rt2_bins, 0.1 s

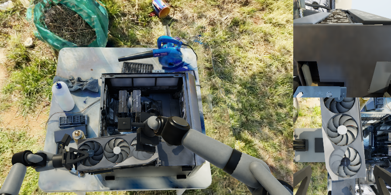R 370 -26 480, -1 43 -90, 100 3 0, 89. L 345 185 287, 12 -99 1, 1 1 100, 71. Camera 68 -47 1350, 47 -1 -88, 1 -100 1

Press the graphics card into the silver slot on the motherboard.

0 128 128 128 128 128 128 0 128 128 128 128 128 128 171
